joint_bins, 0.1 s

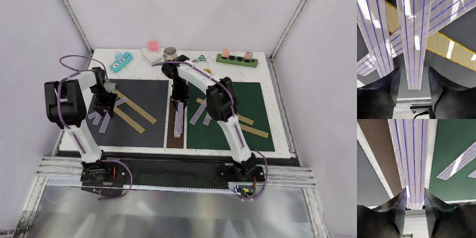R joints 37 134 121 -82 1 42, 309 -35 67, -6 -5 -100, -6 -100 5, 27. L joints 6 109 73 -53 0 15, 303 346 22, -1 0 -100, -15 -99 0, 44. Camera -199 -35 866, 49 1 -87, 1 -100 -1

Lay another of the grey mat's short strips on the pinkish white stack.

128 128 125 131 128 128 50 128 128 128 128 128 128 135
